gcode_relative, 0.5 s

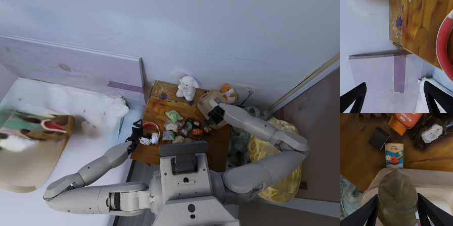R 448 -298 161, -1 1 -100, 86 51 0, 52. L 462 243 182, 85 -30 -43, -41 13 -90, 79. Camera 38 54 1375, 38 -2 -92, -10 -100 -2

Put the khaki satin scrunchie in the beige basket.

T1 G91 G1 X26.6 Y-37.9 Z-6.2 A-0.3 B-0.2 C-2.5 S46.6
T2 G91 G1 X0.0 Y0.0 Z0.0 A0.0 B0.0 C0.0 S80.4
